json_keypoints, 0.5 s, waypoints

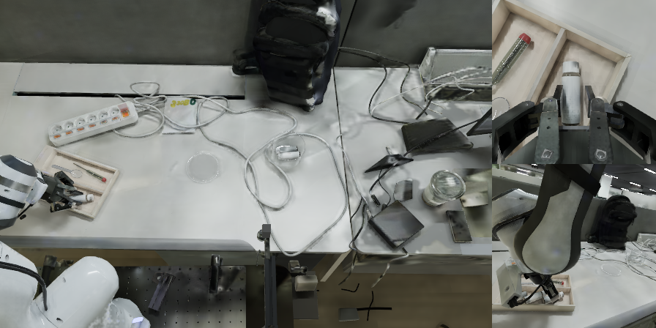R 380 192 27, 5 -43 -90, -99 -12 0, 30. Camera -40 -352 1150, 44 -1 -90, 0 -100 1
{"arm": {"points": [374.5, 243.7, 135.2, 405.4, 195.4, 26.9, 355.4, 189.5, 26.9]}}

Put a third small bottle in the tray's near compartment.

{"arm": {"points": [375.2, 245.7, 138.8, 406.7, 197.6, 30.5, 356.3, 191.5, 30.4]}}
